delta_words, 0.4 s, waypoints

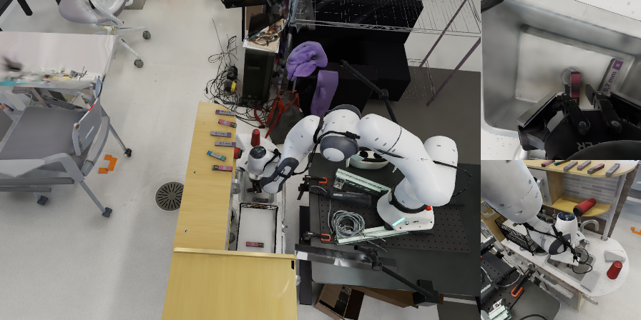R 76 1510 735, 1 100 -1, 19 -1 -98, 36. Camera 1469, 0 86 51, 100 0 0

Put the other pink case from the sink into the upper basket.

R left 5 down 8 away 1 tipleft 1 close 1
